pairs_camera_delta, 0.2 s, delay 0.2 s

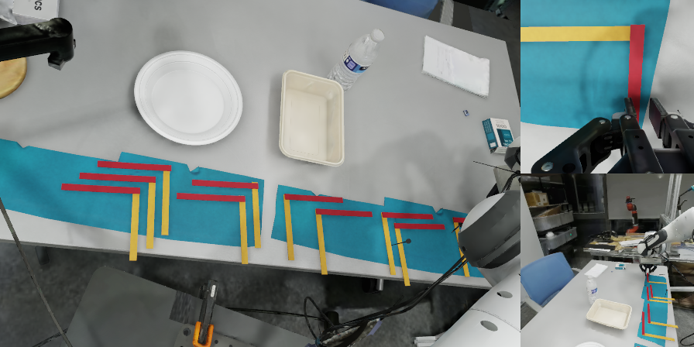R 537 104 1105, -31 36 88, -5 -93 36, 21. Camera 865, 31 -36 -88

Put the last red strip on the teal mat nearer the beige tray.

position x=+29 y=-35 z=-97 rotation rx=-0.7 ry=-0.8 rz=+0.1 grip=+7
